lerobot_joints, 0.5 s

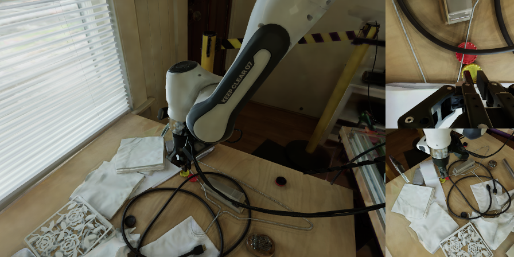R joints 5 44 -3 -109 4 152 34, 609 20 40, -2 0 -100, 57 82 -1, 14. Camera 472 479 600, 19 -74 -64, -97 -26 1
{"j1.pos": 4.6, "j2.pos": 44.4, "j3.pos": -2.8, "j4.pos": -108.6, "j5.pos": 3.6, "j6.pos": 152.3, "j7.pos": 34.5, "grip.pos": 16}

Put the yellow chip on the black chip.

{"j1.pos": 5.2, "j2.pos": 47.3, "j3.pos": -3.2, "j4.pos": -107.1, "j5.pos": 4.1, "j6.pos": 154.6, "j7.pos": 36.0, "grip.pos": 16}
